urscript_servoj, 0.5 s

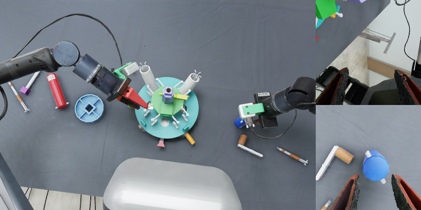R joints 29 126 -68 0 -72 -47, 401 -263 118, -6 26 -96, 97 24 0, 34. L joints -35 134 -74 -54 57 -22, 354 94 271, -39 -81 -43, -5 -45 89, 51. Camera 159 23 1027, 26 3 -96, 10 -99 0
servoj([0.5146, 2.2004, -1.1835, -0.0022, -1.2627, -0.8127]) # right
rq_move(149) # right
servoj([-0.6039, 2.3426, -1.2931, -0.9500, 0.9921, -0.3753]) # left
rq_move(98) # left

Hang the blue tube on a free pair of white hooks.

rq_move(148) # right
servoj([-0.5707, 2.3301, -1.3463, -1.1661, 1.0072, -0.3271]) # left
rq_move(95) # left
